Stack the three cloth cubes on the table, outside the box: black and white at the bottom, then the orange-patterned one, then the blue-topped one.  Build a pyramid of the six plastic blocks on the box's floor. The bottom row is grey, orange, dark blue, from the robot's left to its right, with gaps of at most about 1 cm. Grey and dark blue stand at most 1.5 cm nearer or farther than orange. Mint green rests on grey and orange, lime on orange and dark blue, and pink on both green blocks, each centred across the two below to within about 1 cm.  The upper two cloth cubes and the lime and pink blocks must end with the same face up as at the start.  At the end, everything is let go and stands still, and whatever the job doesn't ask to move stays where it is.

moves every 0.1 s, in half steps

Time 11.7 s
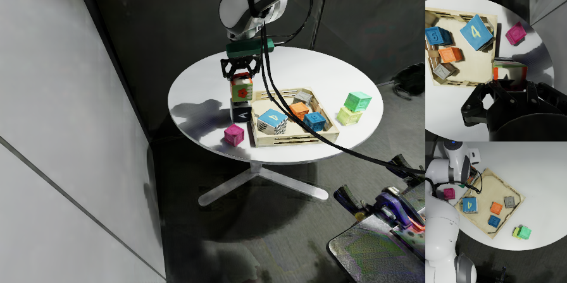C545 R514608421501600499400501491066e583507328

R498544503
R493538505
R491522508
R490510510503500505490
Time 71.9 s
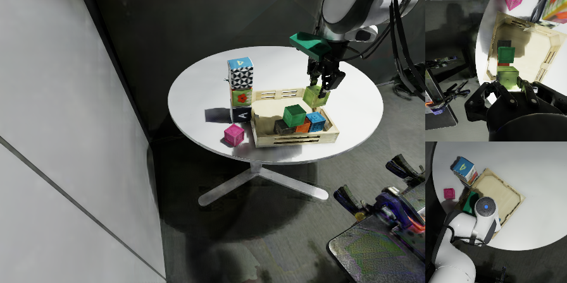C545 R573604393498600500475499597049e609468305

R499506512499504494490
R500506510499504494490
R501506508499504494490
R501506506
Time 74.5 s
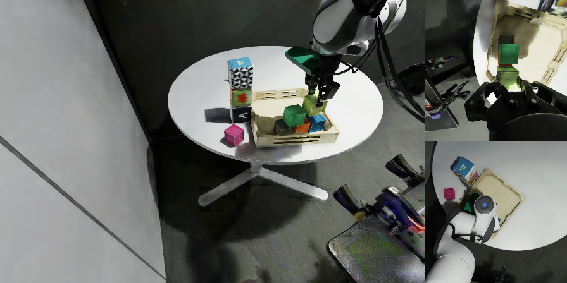C545 R573614393503600499478502597049e603472310

R487568513502498507490
R488552516502498507490
R488540519502498507490
R488522519502500507490
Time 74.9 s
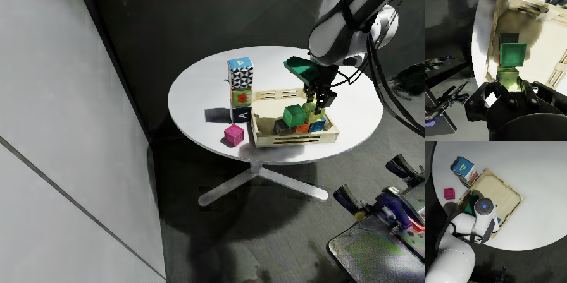C545 R574620392503600498477502597049e601475313

R488512516502500507490
R488508516504500508490
R489508514502498507490
R489510514502498507490
R487510513502498507490
R487510513502500507490
R487510513502500507490
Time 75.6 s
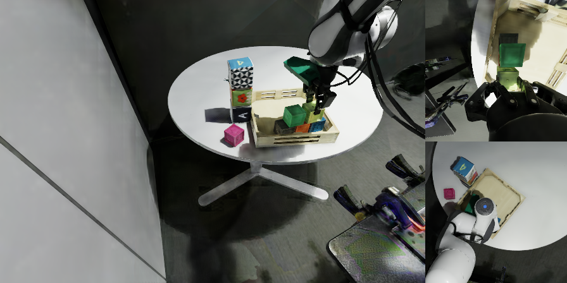C545 R573621393502600499478502597049e601475313

R490510513503500505490
R494508511
R497508508
R498506503
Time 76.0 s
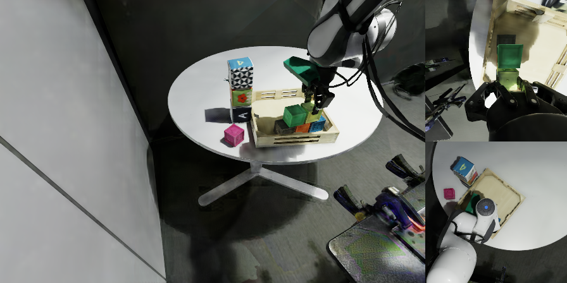C545 R572622394500600500477500597049e601476314

hold
hold
hold
hold
R500498500500500500526
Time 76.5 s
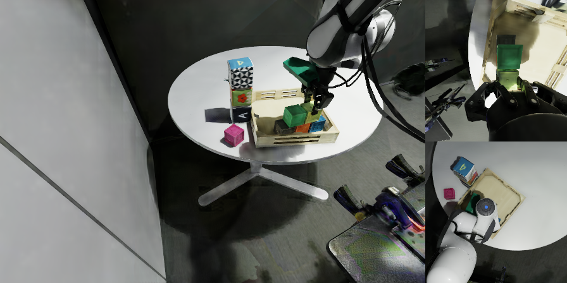C545 R572622395500600500477500597049e601476315

R500498500500500500526
R500498500500500500526
R501498498500500500520
R502482494500500500511
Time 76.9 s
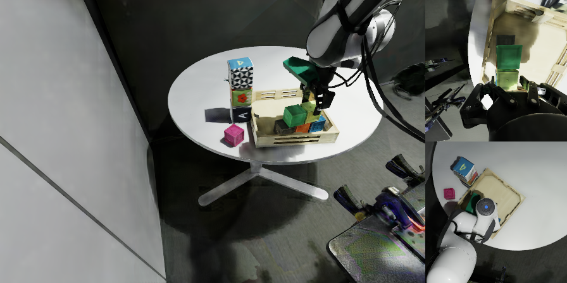C545 R572622395500600500477500597073e601476314

R505464491
R493424479500496500500
R485386468498494499500
R447396435497484498500
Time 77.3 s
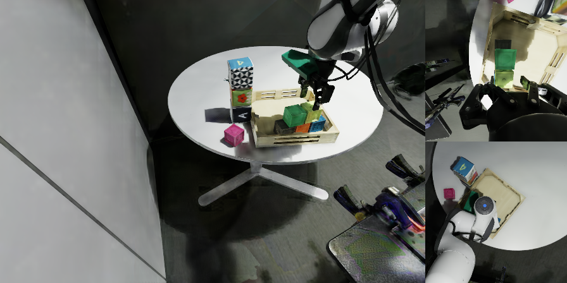C545 R569614395498600501475498597075e602474311

R412422408497478498500
R388466387497472495500
R377500378498470493500
R369520398496468492500
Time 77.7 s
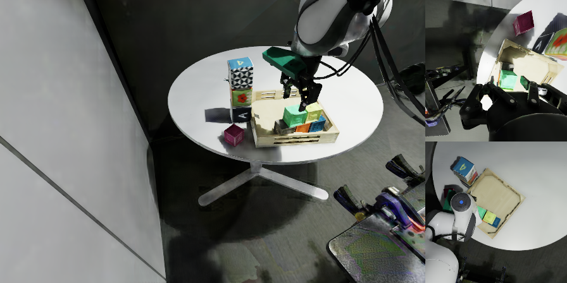C545 R549608381497600500460499592075e601470304

R366528425499466492500
R359530473501466493500
R352534511501466493500
R351540544501468493500
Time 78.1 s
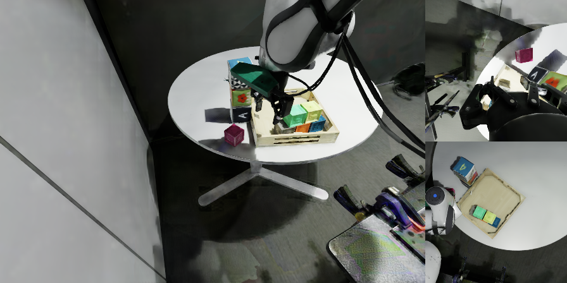C545 R526611374496600500445498583075e593475305

R350548565500466490500
R370560568500470490500
R385572565500474490500
R425570548500480490500
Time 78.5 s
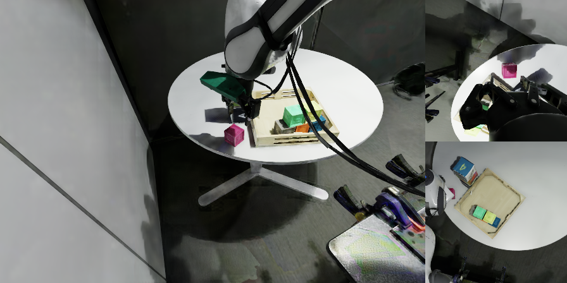C545 R506618381496600500434498575075e582488311

R456562534500486490500
R483540522502492491500
R496518515501494493500
R503502510501496493500
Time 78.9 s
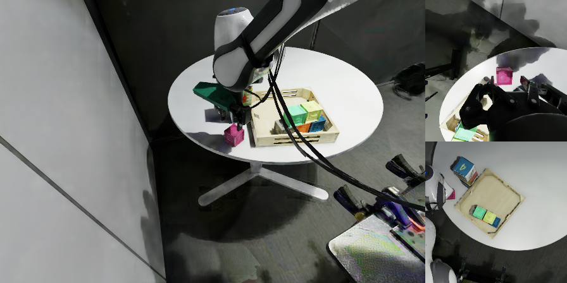C545 R501625384497600500431498573075e577497315

R508494506501496493500
R510494503501498493500
R513496503499498492500
R512498501499498494500
